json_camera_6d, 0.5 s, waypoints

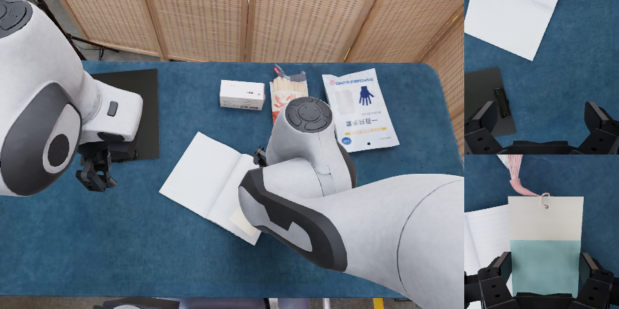R 108 60 763, -1 37 93, 79 57 -21, 64. L -211 9 570, -1 39 92, -10 92 -39, 85. Camera 841, 1 -38 -93
{"right": {"position": [0.108, 0.060, 0.763], "rotation": [0.609, -0.735, 0.299, 0.793, 0.570, -0.214], "gripper": 0.064}, "left": {"position": [-0.211, 0.009, 0.570], "rotation": [0.995, 0.092, -0.031, -0.097, 0.917, -0.387], "gripper": 0.085}}

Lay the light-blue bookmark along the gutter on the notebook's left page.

{"right": {"position": [-0.038, -0.007, 0.805], "rotation": [0.483, -0.809, 0.334, 0.875, 0.449, -0.179], "gripper": 0.024}, "left": {"position": [-0.211, 0.009, 0.570], "rotation": [0.995, 0.092, -0.031, -0.097, 0.917, -0.387], "gripper": 0.085}}
